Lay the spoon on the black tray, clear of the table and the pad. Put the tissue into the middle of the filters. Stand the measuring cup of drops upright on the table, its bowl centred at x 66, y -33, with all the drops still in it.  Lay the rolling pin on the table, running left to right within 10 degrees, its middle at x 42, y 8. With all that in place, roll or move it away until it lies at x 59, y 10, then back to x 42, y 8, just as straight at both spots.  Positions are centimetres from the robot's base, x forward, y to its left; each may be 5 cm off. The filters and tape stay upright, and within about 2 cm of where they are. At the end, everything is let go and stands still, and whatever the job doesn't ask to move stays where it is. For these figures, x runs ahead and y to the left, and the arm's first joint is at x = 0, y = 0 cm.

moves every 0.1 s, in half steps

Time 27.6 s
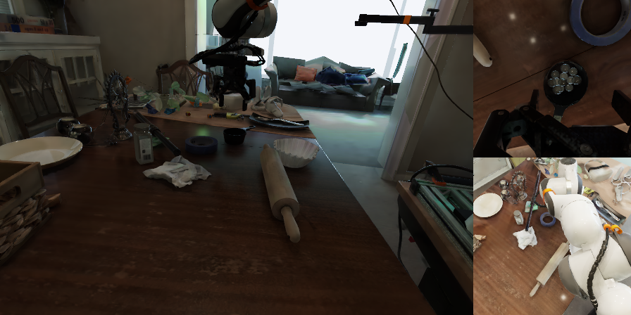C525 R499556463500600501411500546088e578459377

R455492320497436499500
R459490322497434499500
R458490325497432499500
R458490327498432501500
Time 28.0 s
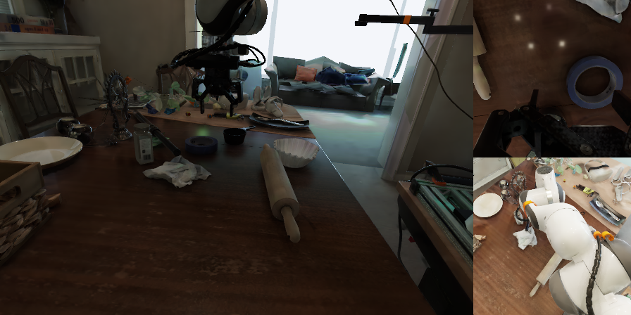C525 R488555438501600501401500517088e578454367

R456492328498432501500
R457492330498432501500
R458508335498436501500
R458524339500438500500
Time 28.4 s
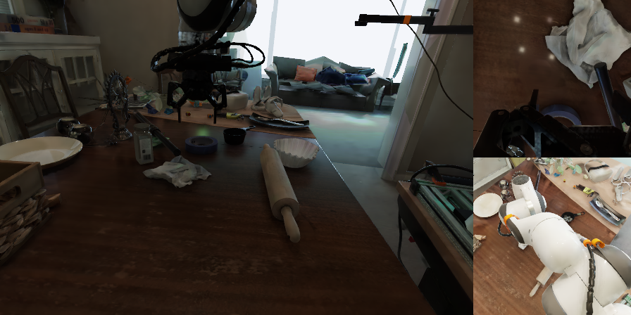C525 R477555412500600500401500487088e578452360

R465546361500446500500
R472564383502454499500
R483566423502464499500
R491562453502472499500
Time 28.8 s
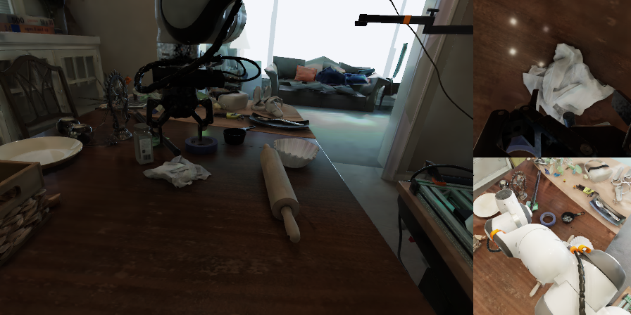C525 R471562394500600499405499468088e576454355

R500542481502480499500
R504522495502486499500
R504508500503490501500
R504502500503490501500
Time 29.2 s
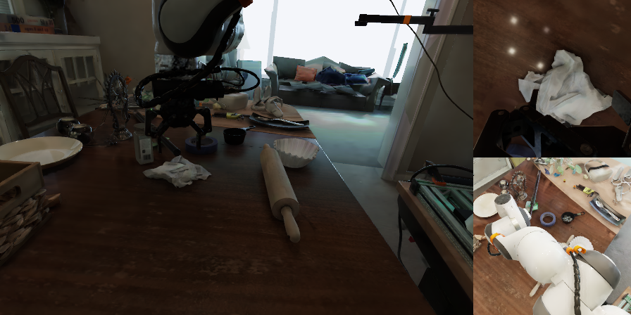C525 R470566393500600499406500465088e575455355

R504502500503490501500
R506502498502492499500
R506502498502494499500
R506502498
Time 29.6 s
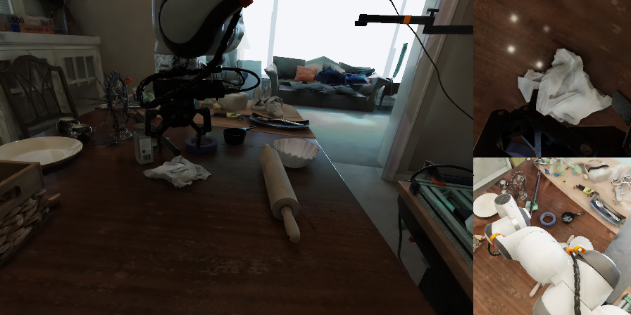C525 R470566393500600499407500463088e575455355

R505502497
R505504497
R506502498
R506502501
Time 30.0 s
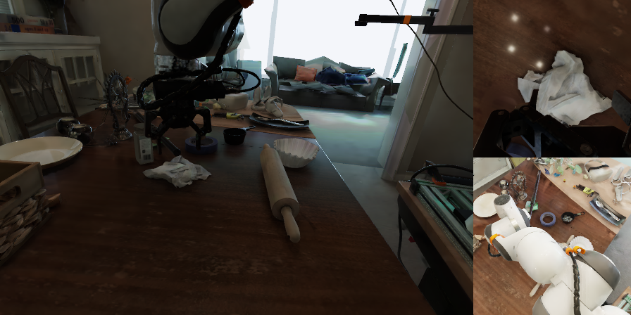C525 R470566392500600500408500461088e575455354

R504500502
R504498502
hold
hold
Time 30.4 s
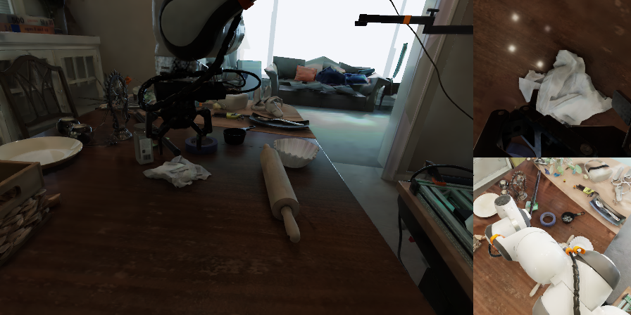C525 R471567393500600500408500462088e575455354

hold
hold
hold
hold
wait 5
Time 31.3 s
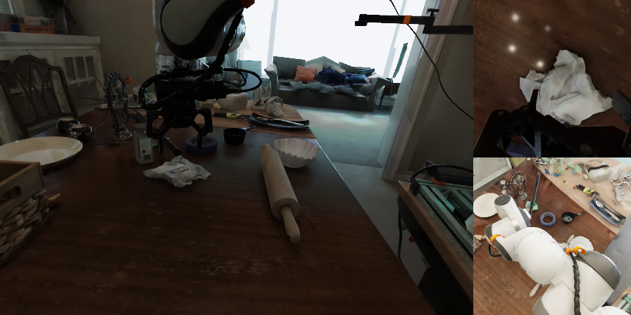C525 R471566393500600500408500462088e575455354

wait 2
R500518500
R500534500
R500564500
R497590499
R492600498
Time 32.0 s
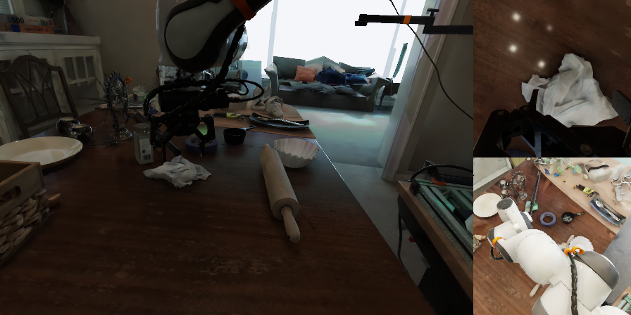C525 R473573393501600501408501462088e575456354

R487602499
R483586504
R480570506
R475548513495500503500
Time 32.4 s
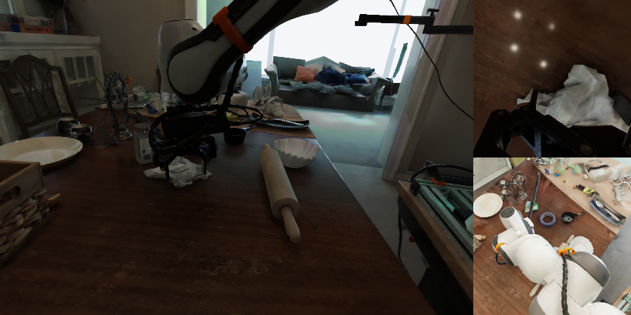C525 R474584393502600503408503461088e572461354

R469532518493500504500
R469522515493500504500
R468516509493500504500
R472516504493500504500
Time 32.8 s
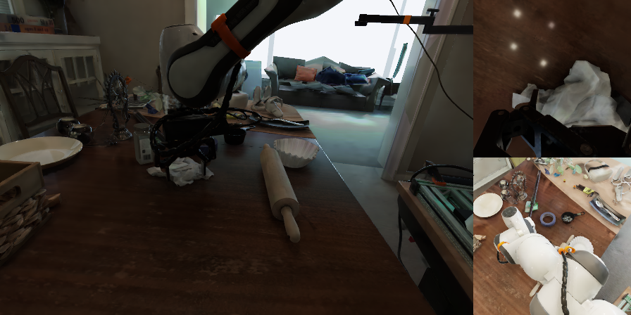C525 R473585395501600503408502462088e571463355

R473516498494500502500
R475518497494500502500
R476518496494500502500
R478516500
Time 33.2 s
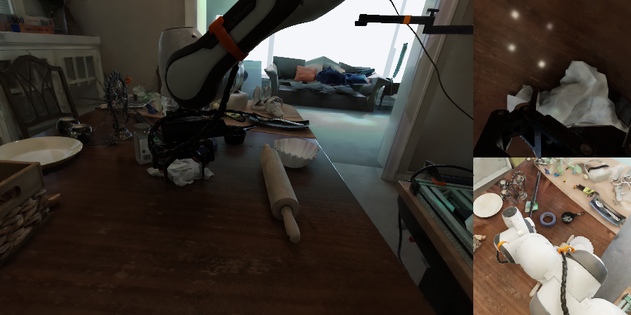C525 R472587395500600501408501462088e570464355

R482508502
R486498500
R500500500
R500500500
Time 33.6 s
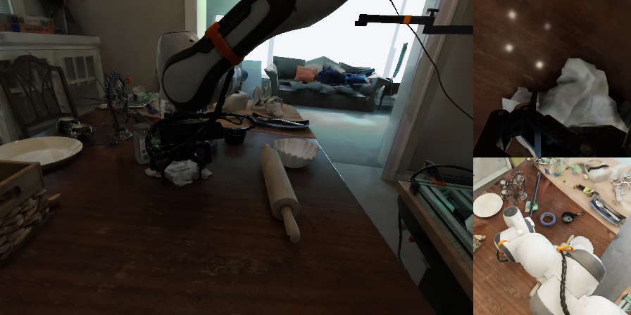C525 R470588396500600500408500462088e569467357

hold
hold
R503500498
R503500498
R503500498
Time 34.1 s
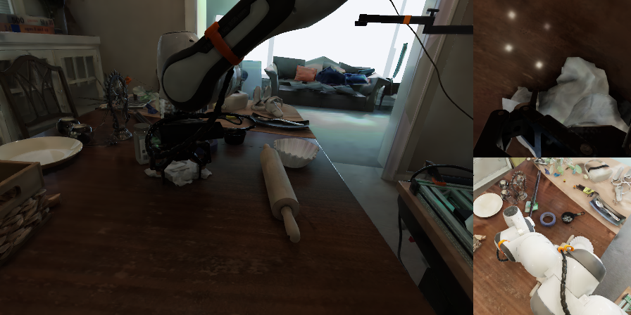C525 R470588396500600500408500462088e569467357

R503496498502500499460
R503494498502500499460
R506496498502500499460
R511494498502500499460
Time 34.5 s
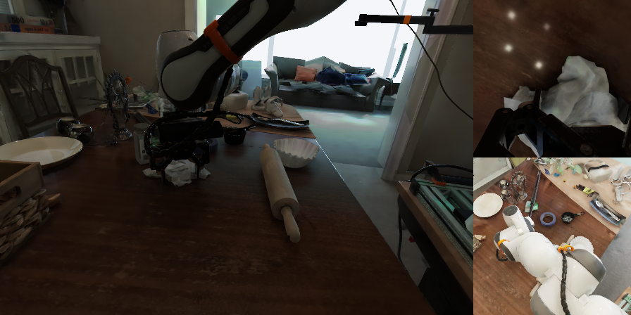C525 R470588396500600500408500461083e569467357

R509492499502500499460
R509492499502500499460
R513474499
R517456496
R540440491
R562428486
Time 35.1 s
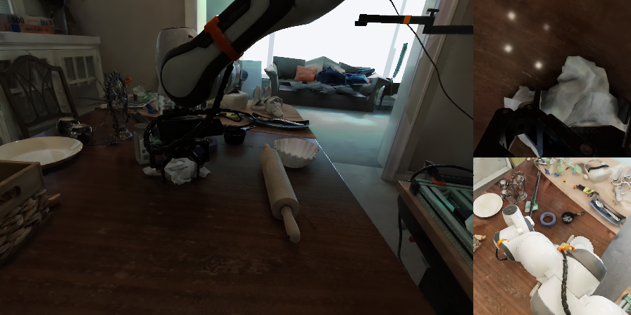C525 R470586396499600499408499462083e570465357

R593410485
R615396483502502499490
R622372493504504500490
R625354503504506500490
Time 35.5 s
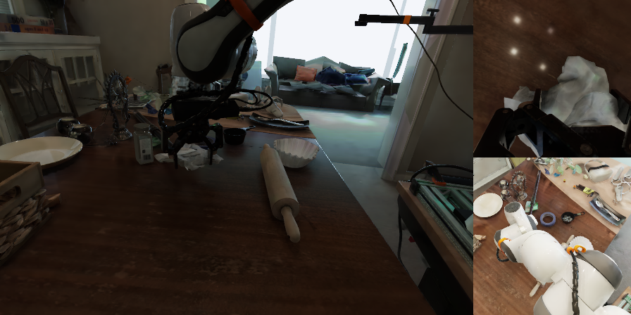C525 R479574395500600499407500463083e577453355

R637372524503508501490
R651396538503510501490
R673434558502514499490
R686462571502514499490
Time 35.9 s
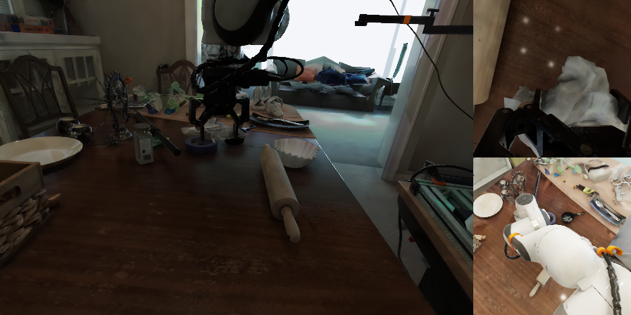C525 R496560403501600500405501468083e590439356

R689480578503514501490
R686486582502512503490
R683486582502510503490
R680484579500508504490
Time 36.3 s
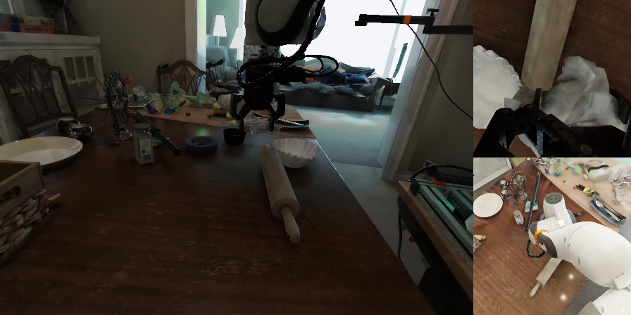C525 R521559419503600500403503476082e602431360

R671484573502508506490
R663486569502506506490
R638504549502504506490
R614524533502500506490
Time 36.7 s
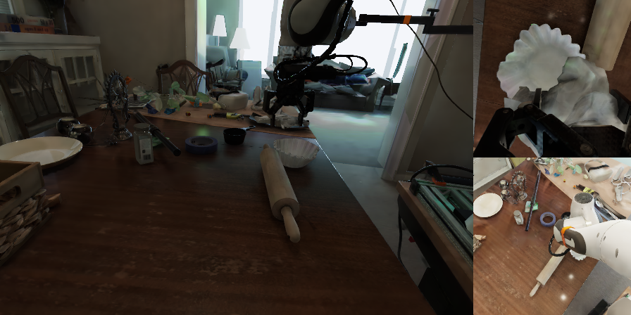C525 R543559433503600499402502481082e611427364

R580536513502498506490
R554544499503496505490
R528532489503498505490
R513520487502498506490
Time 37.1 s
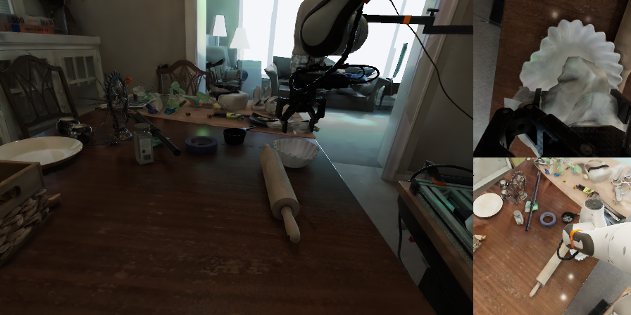C525 R551564435502600499402502481082e613426366

R505510490
R503506491
R503504491
R503504491
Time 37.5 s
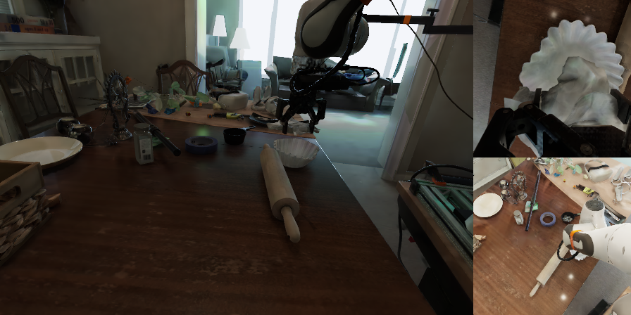C525 R551564435502600500402502480082e613427366

R503504491
R502502489
R501498490
R499494491
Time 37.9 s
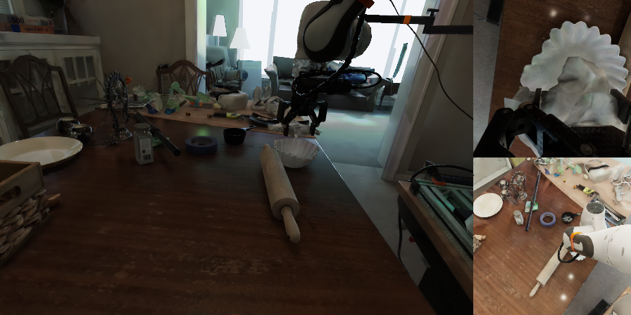C525 R552566435501600500402501480082e613426366

R498492494
R497492495
R498494497
hold
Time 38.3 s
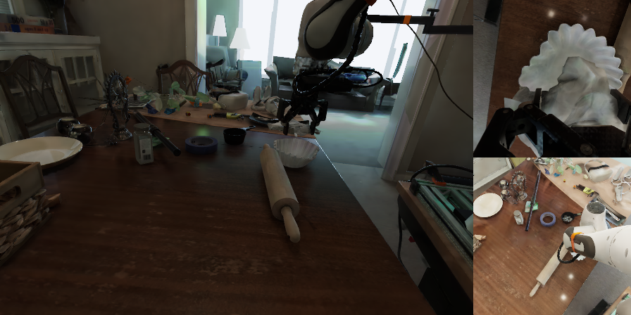C525 R551565434499600500402499480082e614426365

hold
R503502501
R503502501
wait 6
R501518502
R498536501
R496554500
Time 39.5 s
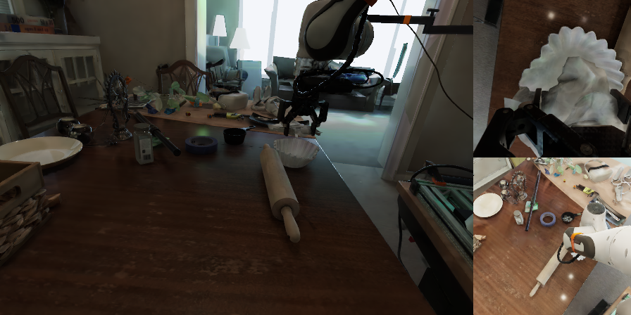C525 R552565433499600499402499480082e614426365

R493568504
R493572507
R496570512
R495552515
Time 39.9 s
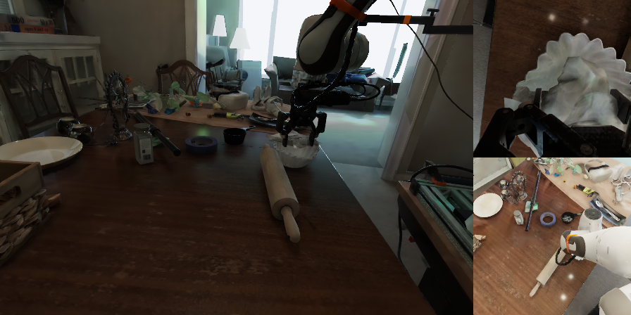C525 R552574432500600499402500480082e607429366

R496532517
R492516517
R489508516
R488506515504500502514
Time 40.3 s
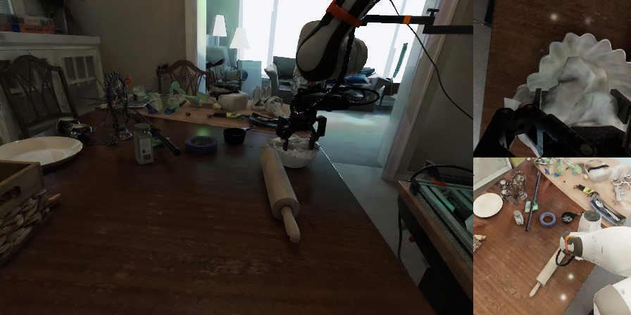C525 R552576432501600499402501480082e605430366

R488506515504500502506
R491506513503500501506
R494506509
R497506507
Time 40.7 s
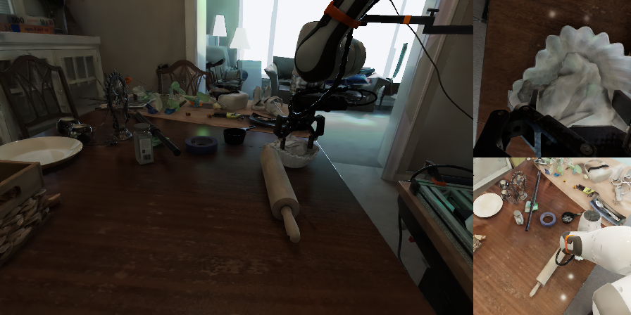C525 R551577434500600500402500480088e604431367

R498504504
hold
hold
hold
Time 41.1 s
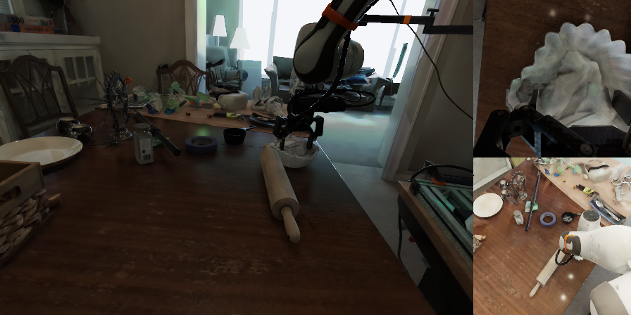C525 R551577434501600501402501480088e604431367

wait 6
R501476497
R501456497
R502416496
R505380492
R497374466
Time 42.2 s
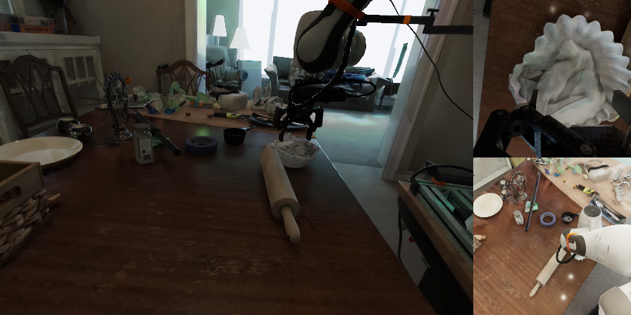C525 R549568436500600502402500478088e609428366

R490380444496506500500
R475416402496512500500
R463450369496518498500
R454480340497524495500
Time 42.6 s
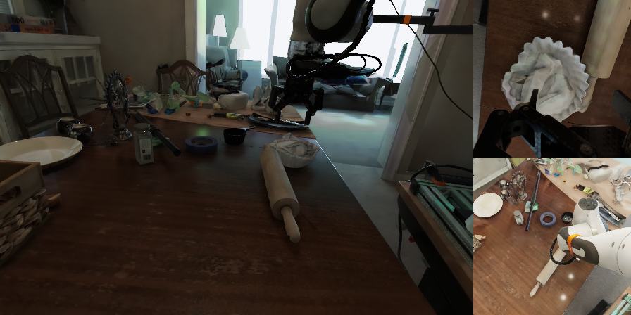C525 R542555425497600501401498483088e620423363

R446498323498528494500
R450512334500526493500
R457520352501524494500
R474522393501520494500
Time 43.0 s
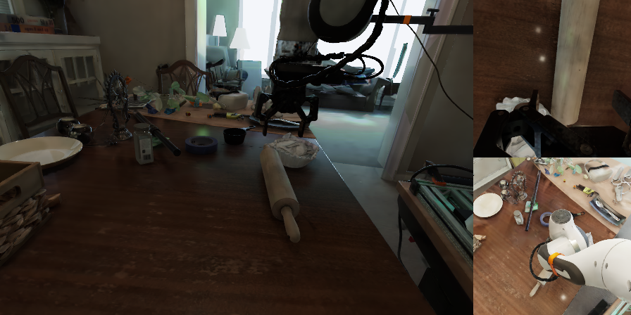C525 R532557399499600499400499493088e620423359

R485522429502516496500
R498518468503512498500
R504514488503508498500
R508512497503506498500
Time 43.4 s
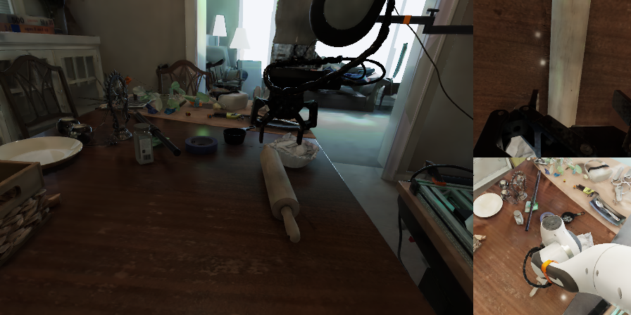C525 R530558393499600499400499497088e619423357

R506510498503506498500
R506508498503506498500
R506508498503506498500
R506508498
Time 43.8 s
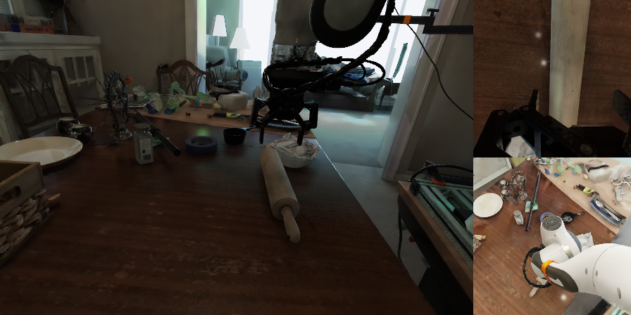C525 R530559393500600499400500499088e619423357

R504506500
R504504500
R503500501
hold
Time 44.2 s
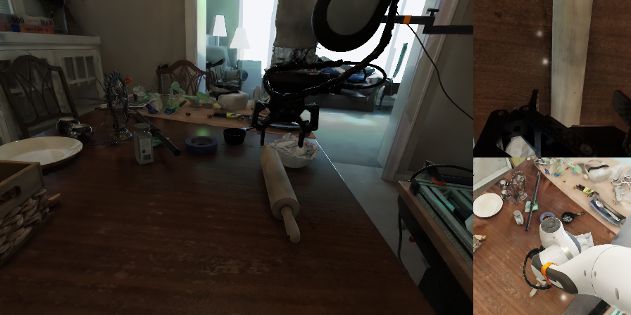C525 R531559393500600501400500499088e619423357

R500498504
R499498503
hold
hold
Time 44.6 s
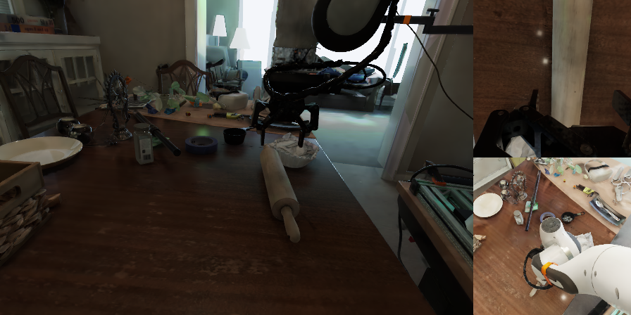C525 R531559393500600501400500500088e618423357

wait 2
R500514500
R497530499
R499562498
R499592498
R500608496
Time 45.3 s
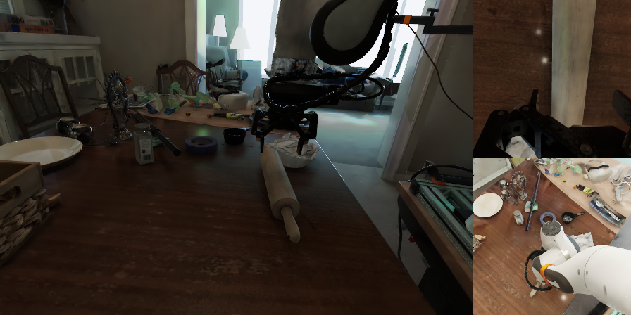C525 R531566393500600502400500500088e614425356

R498614497
R496596498
R496576500
R494546502
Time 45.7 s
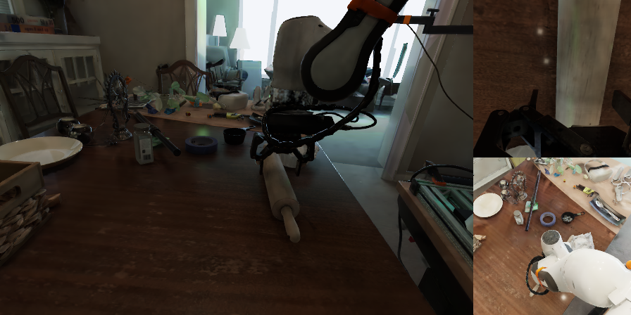C525 R532579393501600503400501500088e603430355

R489524502
R487508501
R488504500494498502500
R490504499494498502500
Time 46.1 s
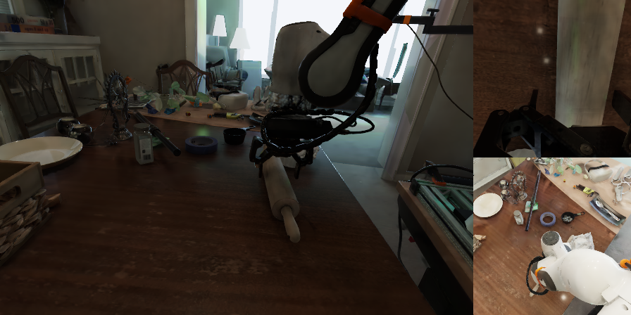C525 R531581393501600503400501500088e601431355

R492504498494498502500
R493504500
R496504500
R499504498
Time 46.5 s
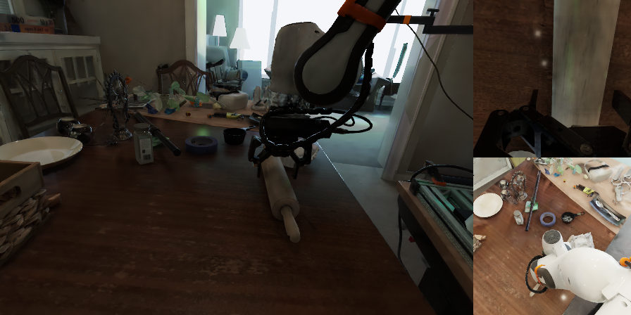C525 R530581393500600501400500499088e601431355

hold
hold
hold
hold
hold
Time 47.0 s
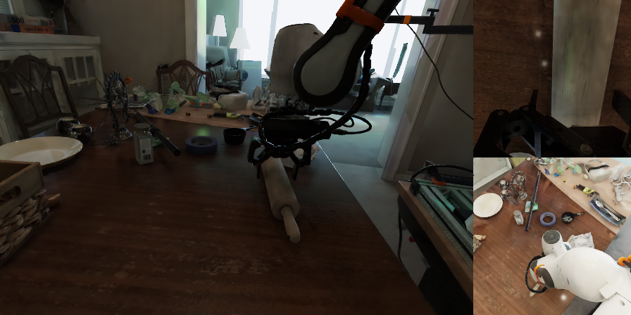C525 R530582393500600501400500499088e600431355

R502498499500502500460
R502496499500502500460
R502496499500502500460
R502496499500502500460
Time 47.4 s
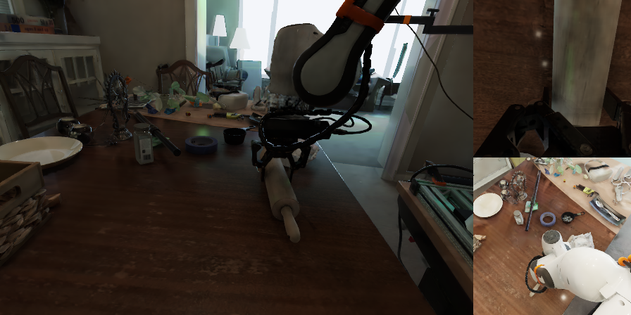C525 R530582393500600500400500499062e600431355

R500496500500502500460
R501498502500502500460
R499486491500502500460
R497476481500502500460
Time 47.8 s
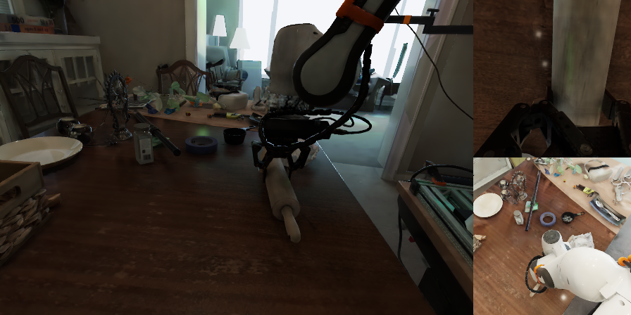C525 R530582393500600500400500499058e600431355

R489472453
R481468426
R471462395
R467458379
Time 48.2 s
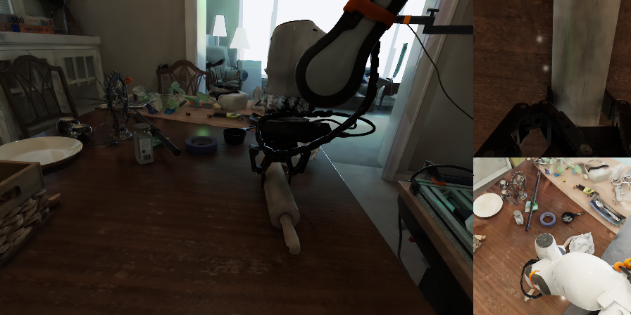C525 R528581382502600500400502500058e601431352

R471458374
R476458375
R503462398502510503490
R529466419502522503490
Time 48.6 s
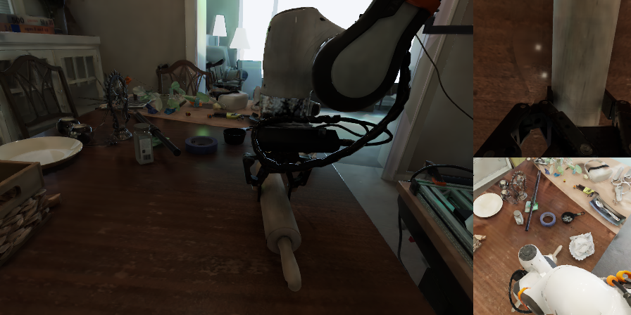C525 R525578364502600500400502502058e604429347

R560472445502536503490
R583478463502546503490
R574492478500538504490
R558504486500524507490
